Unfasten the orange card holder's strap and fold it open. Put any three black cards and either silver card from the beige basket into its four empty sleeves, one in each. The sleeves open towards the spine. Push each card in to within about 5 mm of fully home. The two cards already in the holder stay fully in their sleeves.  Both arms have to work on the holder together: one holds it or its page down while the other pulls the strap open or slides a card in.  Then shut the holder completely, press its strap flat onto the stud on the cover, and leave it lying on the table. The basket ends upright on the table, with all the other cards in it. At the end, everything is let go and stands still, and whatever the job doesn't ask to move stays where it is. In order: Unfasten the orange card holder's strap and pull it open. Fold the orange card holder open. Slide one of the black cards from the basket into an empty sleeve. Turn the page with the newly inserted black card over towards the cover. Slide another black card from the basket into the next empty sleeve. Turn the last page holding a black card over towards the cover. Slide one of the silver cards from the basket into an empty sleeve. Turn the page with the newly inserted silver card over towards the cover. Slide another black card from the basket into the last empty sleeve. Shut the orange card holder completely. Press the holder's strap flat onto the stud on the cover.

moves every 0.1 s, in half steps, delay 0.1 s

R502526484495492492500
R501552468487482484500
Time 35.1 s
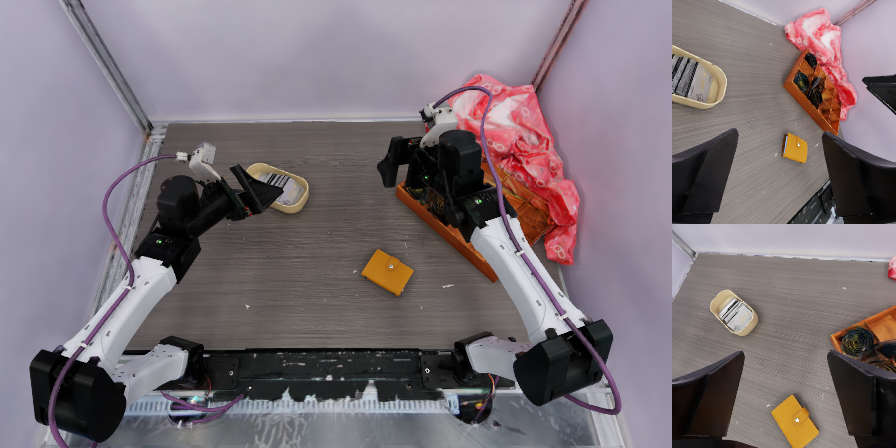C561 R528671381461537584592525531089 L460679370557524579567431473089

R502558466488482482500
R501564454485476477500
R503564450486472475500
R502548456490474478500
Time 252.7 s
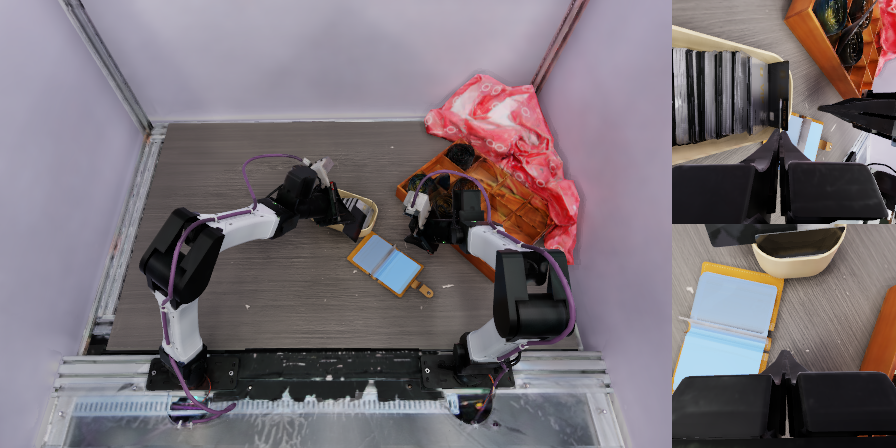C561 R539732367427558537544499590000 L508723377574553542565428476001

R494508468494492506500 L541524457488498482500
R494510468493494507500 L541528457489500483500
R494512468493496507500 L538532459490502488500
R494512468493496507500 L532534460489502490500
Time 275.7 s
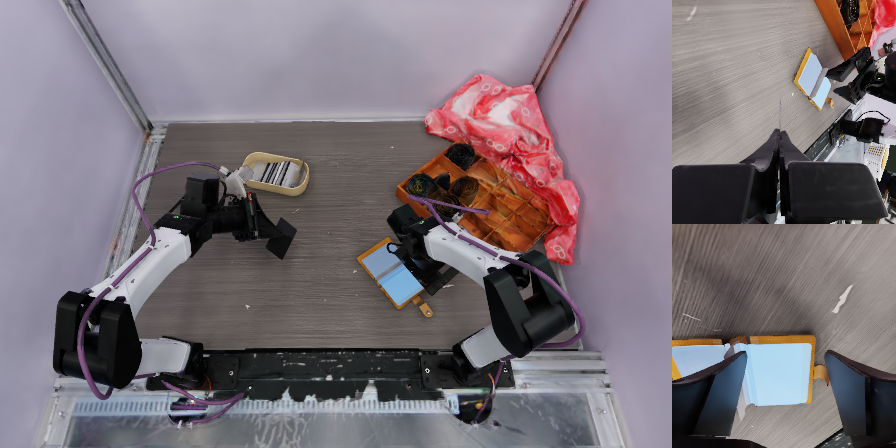C561 R546737343533592520557497418083 L464706359572555541567429478001

R492504510
R494504509
R493504507
R496502505
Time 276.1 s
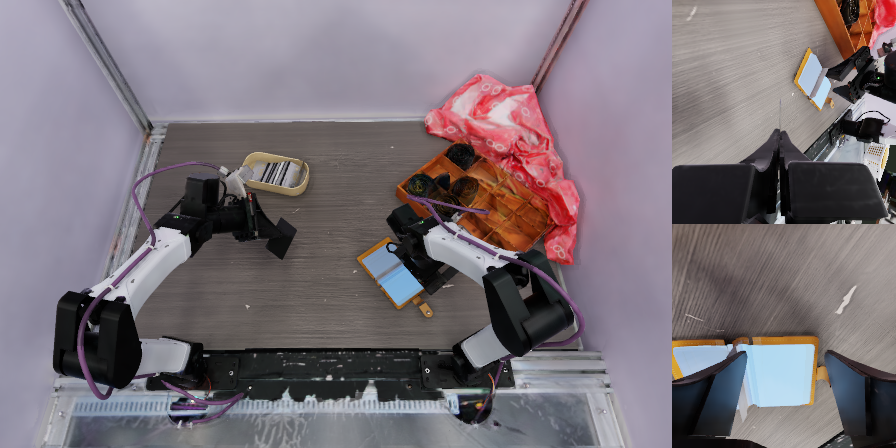C561 R546737343532592521557499418083 L464706359572555541567429478001

R497500502
hold
hold
R499500498498500501495
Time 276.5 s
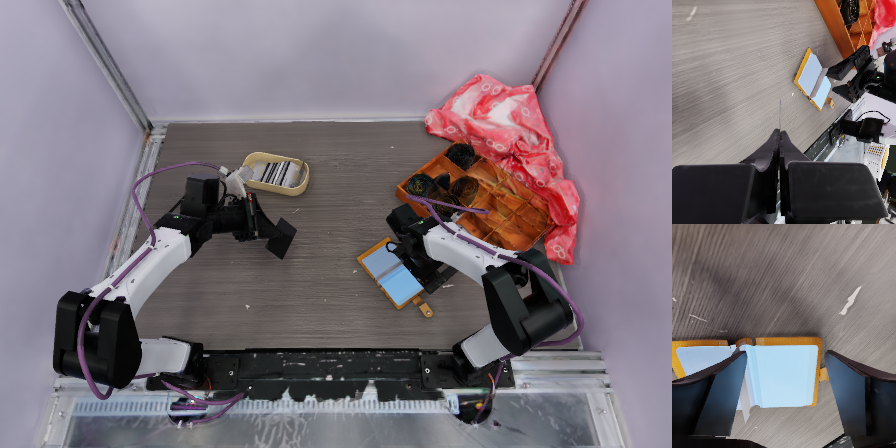C561 R546737344532592521557499418083 L464706359572555541567429478001

R499500498498500501495
R499500498498500501494
R499500498498498501494
R499500498498498501494
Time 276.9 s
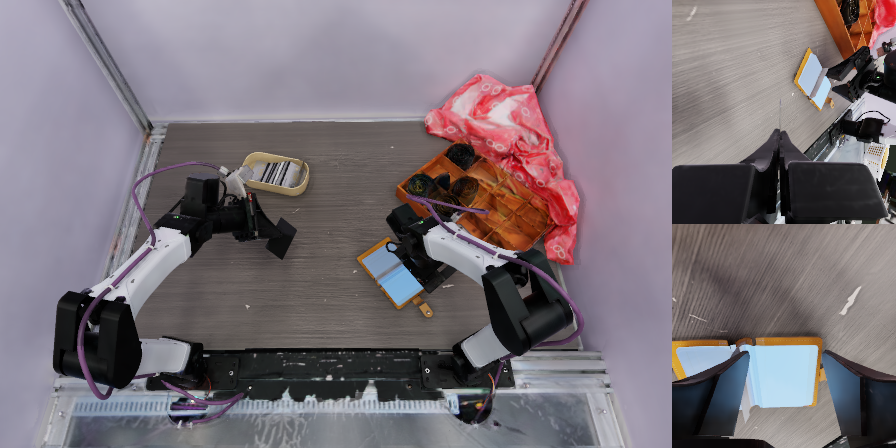C561 R546737344532592521557499418075 L464706359572555541567429478001

R499500498498500501494
R499500498500500500494
R499500498500500500494
R499500498500500500494
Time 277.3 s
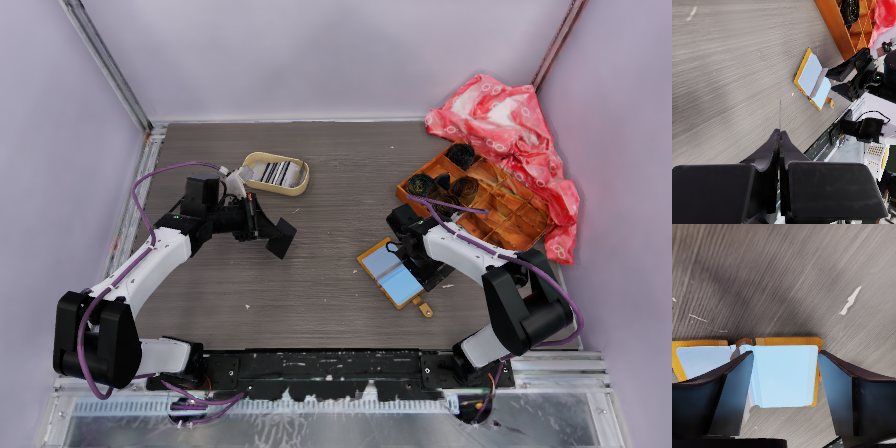C561 R546737344532592521557499418067 L464706359572555541567429478001

R500500500500500500494
R500500500500500500494
R500500500500500500494
hold
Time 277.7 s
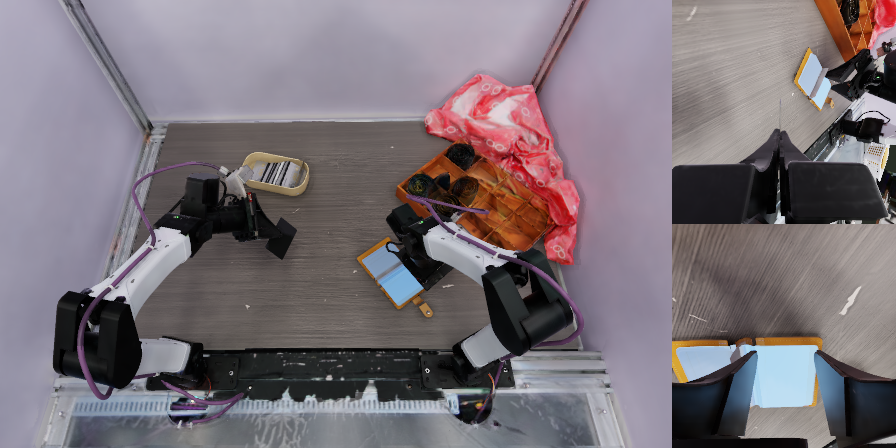C561 R546737344532592521557499418059 L464706359572555541567429478001

hold
hold
hold
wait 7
R500500500500500500525
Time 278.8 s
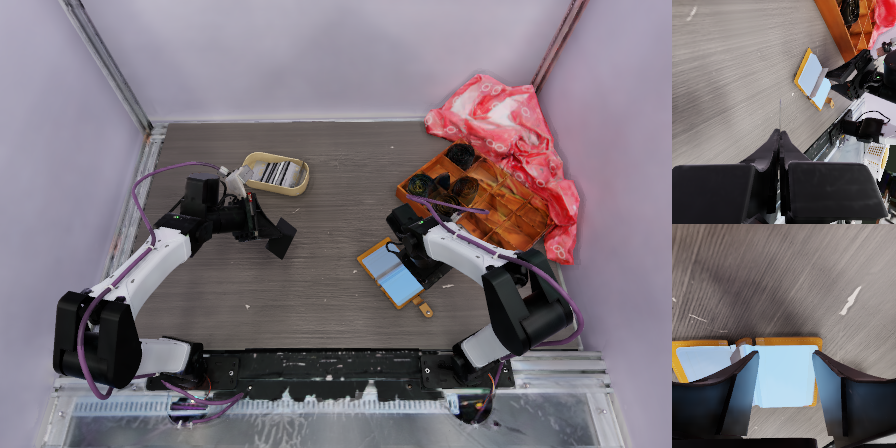C561 R546737344532592521557499418058 L464706359572555541567429478001

R500500500500500500525
R500500500500500500518
hold
hold
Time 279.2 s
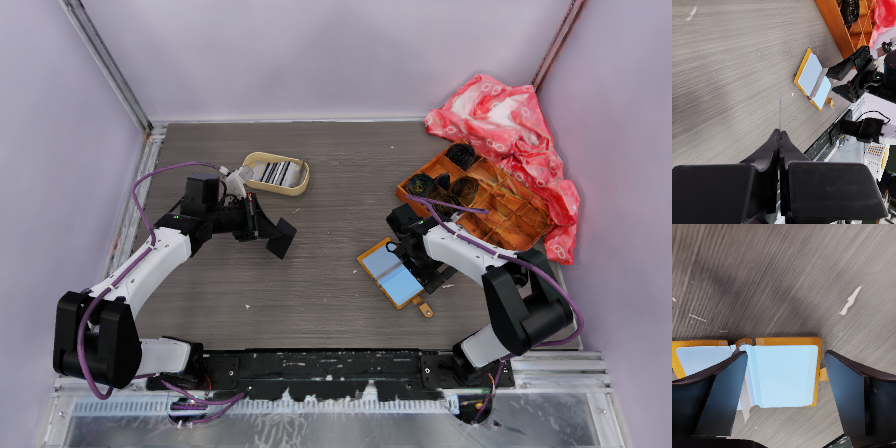C561 R546737344532592521557499418082 L464706359572555541567429478001

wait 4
R500502500
R498506501
R498508501
R498510501
R500508500
R500506500
R498504501
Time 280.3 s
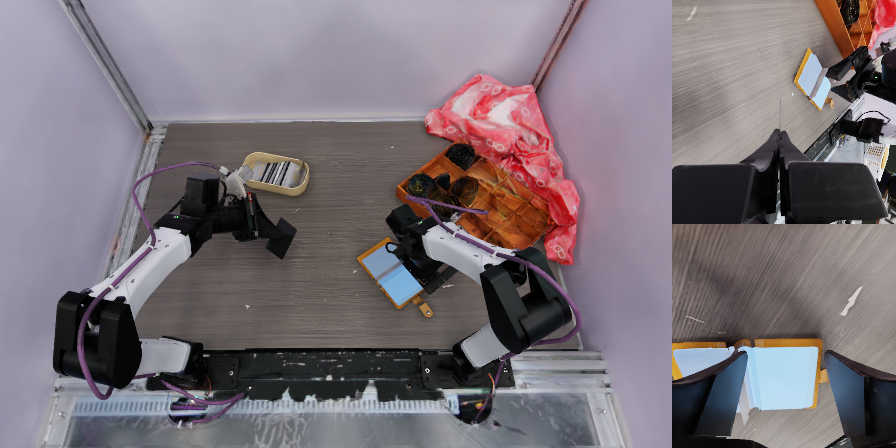C561 R546738344532592520557498418082 L464706359572555541567429478001

hold
hold
hold
hold
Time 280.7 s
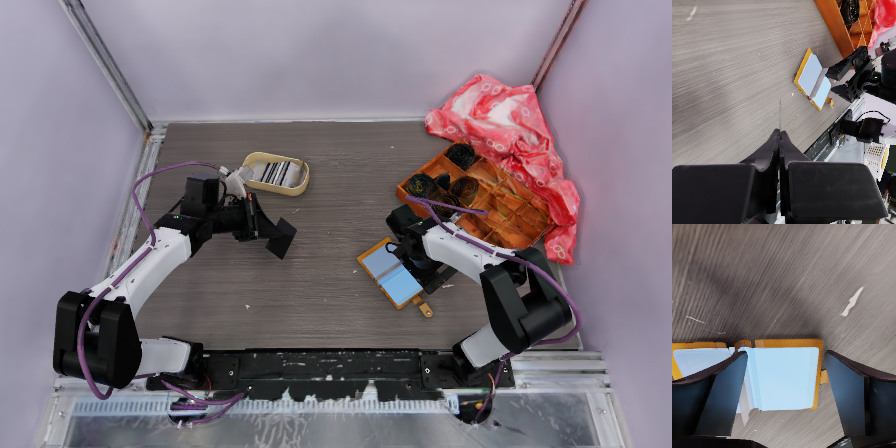C561 R545738344532592521557499418082 L464706359572555541567429478001

R500502500500500500495
R500500500500500500495
R500500500500500500494
R502500499500500500494
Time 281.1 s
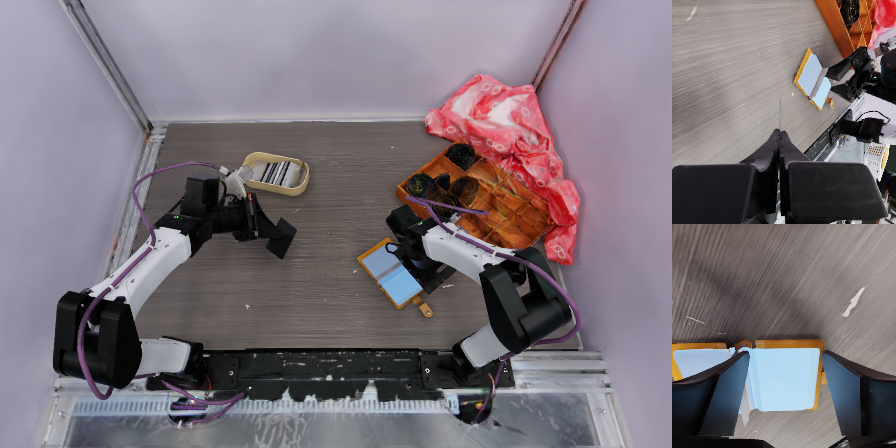C561 R545738344532592521557499418077 L464706359572555541567429478001

R502500499500500500494
R500500500500500500494
R500498500500500500494
R500498500500500500494
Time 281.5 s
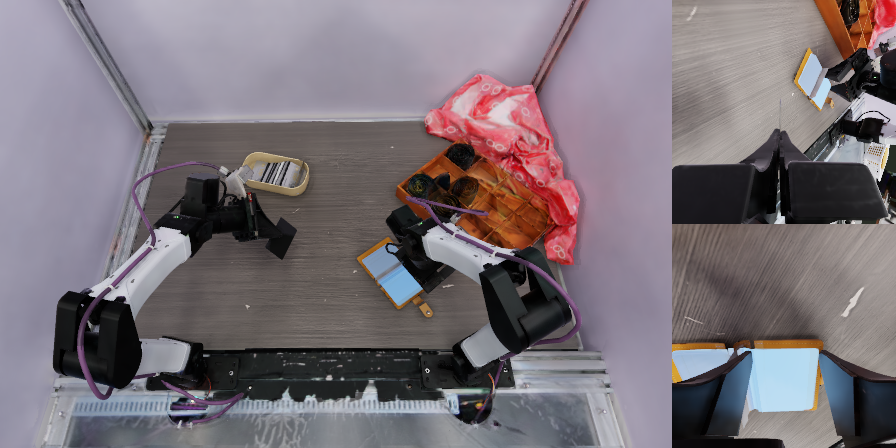C561 R546739344532592521557499418069 L464706359572555541567429478001

R500498500500500500494
R500498500500500500494
R500498500500500500494
R500498500498500501495
